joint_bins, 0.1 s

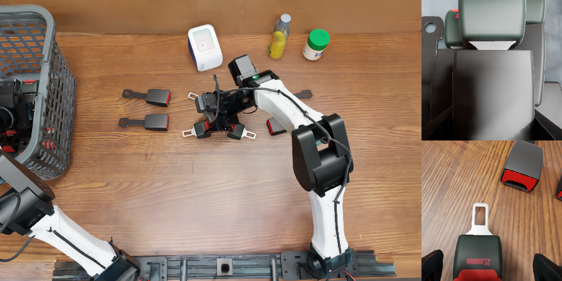R joints 21 132 101 -46 -45 -79, 408 37 65, -9 72 -69, 97 21 10, 68. L joints 42 126 101 -39 22 34, 439 547 90, 56 -2 -83, 1 -100 3, 49. Camera 35 46 888, 35 -3 -94, -4 -100 1

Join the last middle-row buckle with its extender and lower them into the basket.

128 128 128 128 128 128 177 128 128 128 129 127 127 79
